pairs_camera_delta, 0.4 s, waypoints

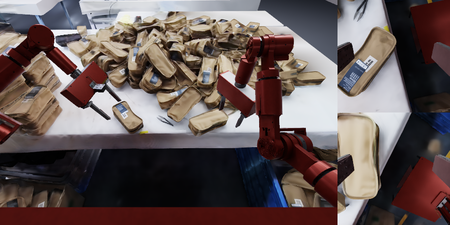R 251 14 663, 8 63 78, 46 66 -59, 94. L -228 -19 652, 52 64 57, -22 74 -63, 94. Base. Head 0 49. Camera 653, 0 -66 -75

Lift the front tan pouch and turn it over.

R: position x=+0 y=+0 z=+0 | L: position x=+0 y=+0 z=+0 rotation rx=+0.1 ry=+0.0 rz=-0.1 | base forward=+19 left=+5 turn_left=-0.1 | head pan=+0.0 tilt=-0.1
